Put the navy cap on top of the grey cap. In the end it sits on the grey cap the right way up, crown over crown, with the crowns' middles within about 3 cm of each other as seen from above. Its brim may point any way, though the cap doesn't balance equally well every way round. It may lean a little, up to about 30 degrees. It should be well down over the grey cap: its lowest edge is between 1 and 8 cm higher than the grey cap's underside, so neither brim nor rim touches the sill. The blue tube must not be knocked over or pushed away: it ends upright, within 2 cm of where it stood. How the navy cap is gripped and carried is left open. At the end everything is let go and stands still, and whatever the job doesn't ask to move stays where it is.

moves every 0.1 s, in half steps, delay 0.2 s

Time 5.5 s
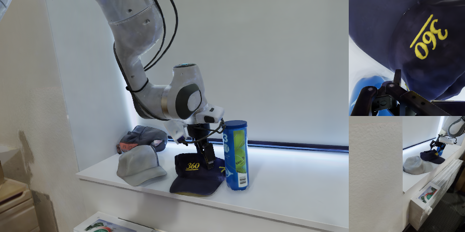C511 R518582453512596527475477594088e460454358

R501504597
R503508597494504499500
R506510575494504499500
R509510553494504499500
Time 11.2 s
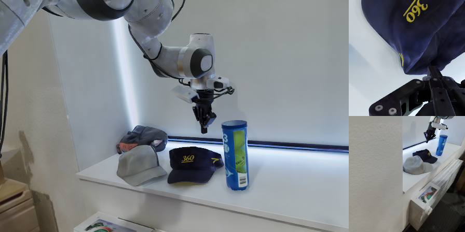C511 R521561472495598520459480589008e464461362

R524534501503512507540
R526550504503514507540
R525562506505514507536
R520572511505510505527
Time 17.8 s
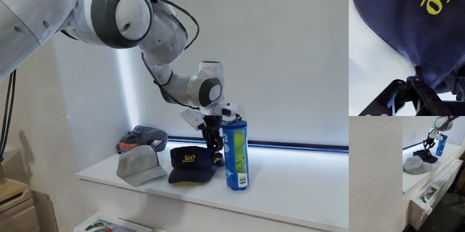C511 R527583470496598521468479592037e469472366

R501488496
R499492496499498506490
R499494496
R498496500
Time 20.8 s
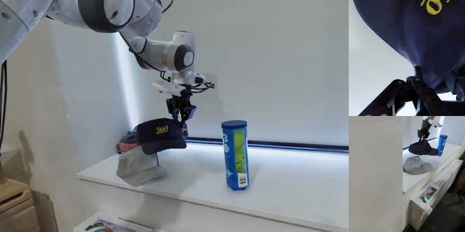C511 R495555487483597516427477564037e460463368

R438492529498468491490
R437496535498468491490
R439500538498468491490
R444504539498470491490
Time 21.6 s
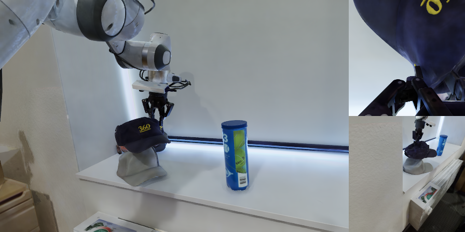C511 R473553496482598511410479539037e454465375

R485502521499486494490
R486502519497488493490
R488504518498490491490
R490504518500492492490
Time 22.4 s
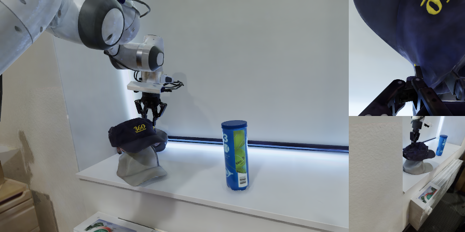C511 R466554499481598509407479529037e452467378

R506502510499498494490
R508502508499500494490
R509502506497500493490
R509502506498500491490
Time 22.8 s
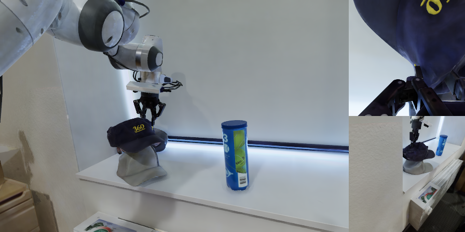C511 R466554500481598509406479528037e452468378

R507502506499500494490
R503502505
hold
hold
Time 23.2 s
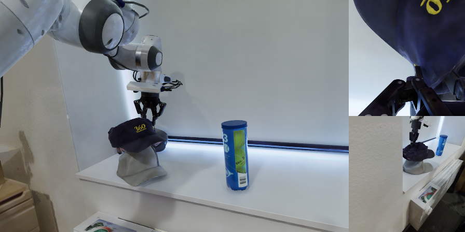C511 R466554500483598508405482526037e451469379

hold
hold
hold
hold
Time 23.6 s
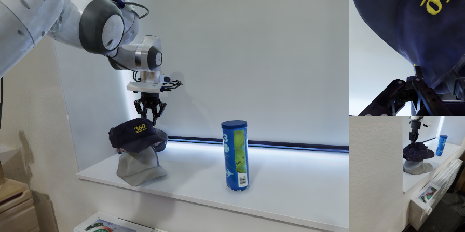C511 R467554501484598508406482528037e451469379

R502530500
R502556500498502500490
R502576500
R501570504
R502564509
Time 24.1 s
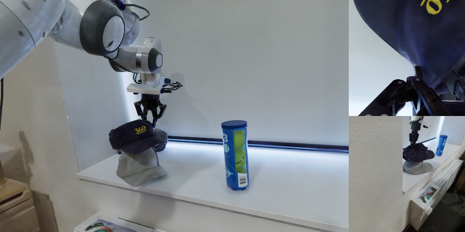C511 R467559500483598506406482528037e452471380

R502552509
R502542509
R503534507
R503528507
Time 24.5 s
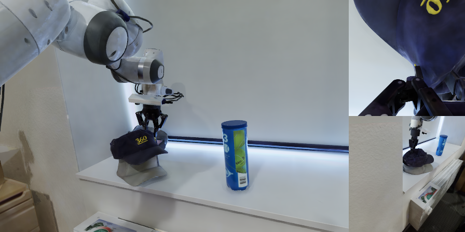C511 R467568500483598506406482529037e453475382

R503524507
R503518507
R503518507
R503518507
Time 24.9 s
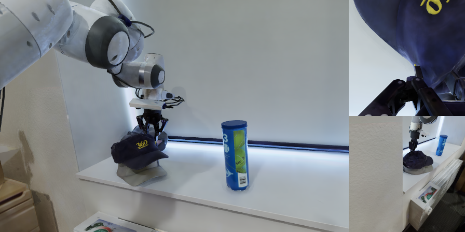C511 R467571500483598506406482529037e453477382

R503520505
R503518505
R503514505
R501510504
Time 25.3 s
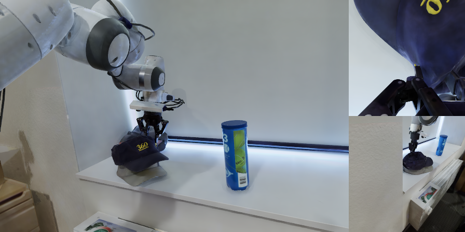C511 R467573500483598506406482529037e453477382

R501506506
R501504506
R501504504
R503504505
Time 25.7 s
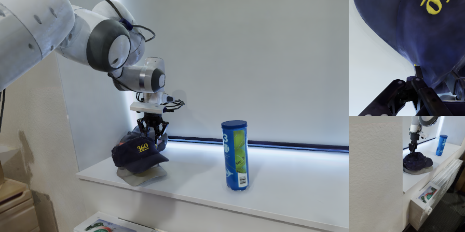C511 R467574500483598506406482529037e453478383

R502504502
hold
hold
hold
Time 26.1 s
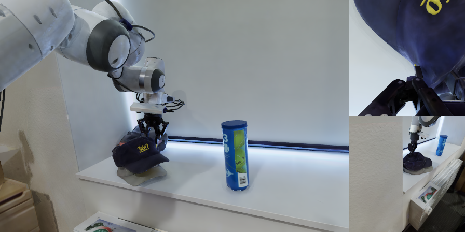C511 R467575501484598508406482529037e453478383

R501498496
R501496496
R501496496
R501496496498500502527
R501496496498500502527
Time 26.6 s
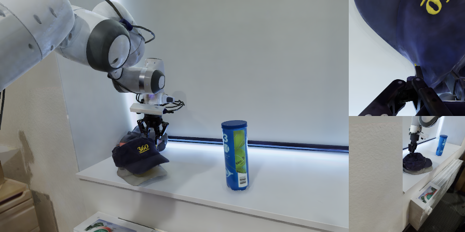C511 R467575501484598508406482529037e453478383

R501496496498500502527
R499496496498500502518
R499474496498500502510
R499452496
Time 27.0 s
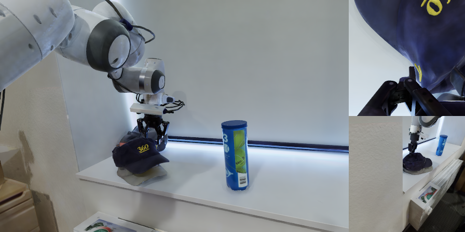C511 R467575501484598508406482529063e453477382

R499408496
R497372495
R493352496499500504525
R491346496499500504525
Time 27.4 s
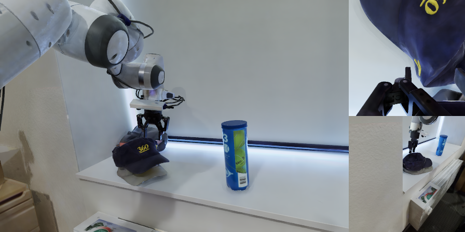C511 R468566501485599508406484529063e452474381

R489392495499500506522
R491442496499500506514
R490484498498500508505
R492508498498500508500
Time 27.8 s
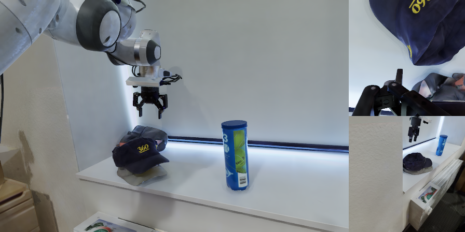C511 R468546501487599508405485528088e450467379

R492512500498500508500
R492510500498502508500
R493508503498500508500
R495504505501500506500
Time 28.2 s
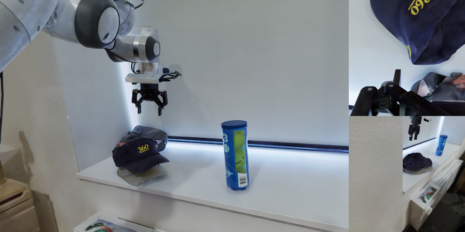C511 R468547500486599507406484529088e450467379

R499500506
R499498506
R501496504
R499496504
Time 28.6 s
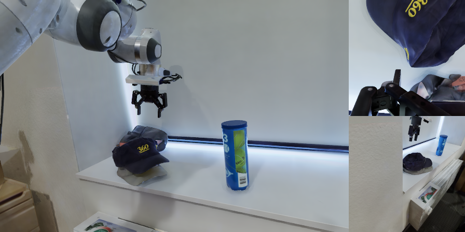C511 R467547500483598507406482529088e450468379

hold
hold
hold
hold
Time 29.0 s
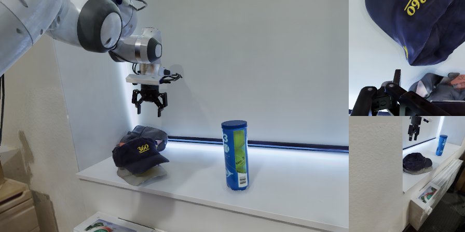C511 R467547501483598508406481529088e450468379

hold
hold
hold
hold
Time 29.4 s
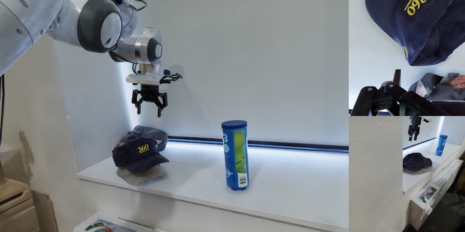C511 R467547501483598508406481529088e450468379

hold
hold
hold
hold
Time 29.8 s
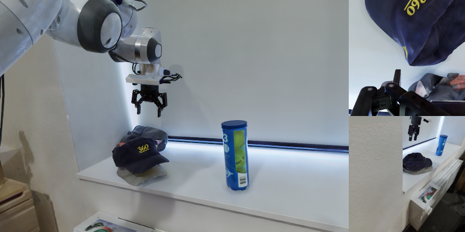C511 R467547501483598508406481528088e450468379

hold
hold
hold
hold
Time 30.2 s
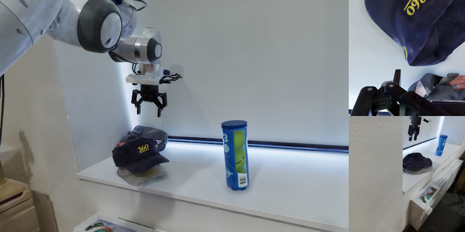C511 R467547501483598508406481528088e450468379

done
